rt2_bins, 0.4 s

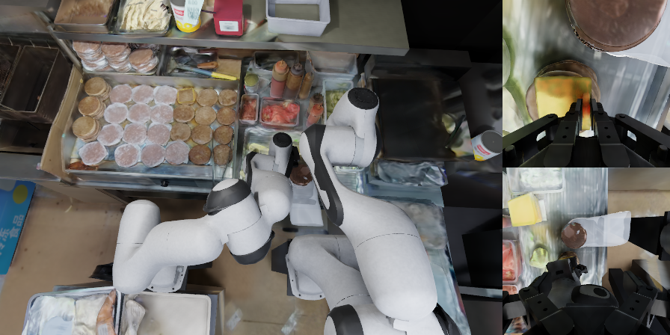R 326 -272 458, 0 1 -100, -100 0 0, 85. L 385 -147 80, -3 -2 -100, -97 -22 3, 9. Camera -40 -33 1313, 33 0 -94, 5 -100 2

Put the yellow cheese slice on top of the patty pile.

0 128 128 128 128 128 128 0 128 128 128 128 128 129 255
